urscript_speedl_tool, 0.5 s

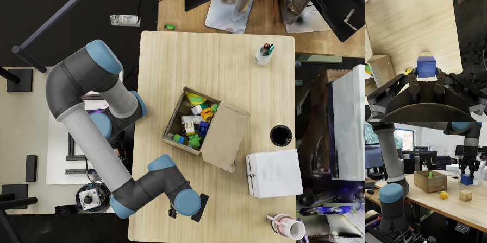R -23 1284 -75, -13 99 0, -39 -5 -92, 49. Camera 1436, 0 99 16, 100 0 0

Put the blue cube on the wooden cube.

speedl(in_tool([0.007, -0.003, 0.049, 0.00, 0.00, 0.00]), a=5)
rq_move(228)
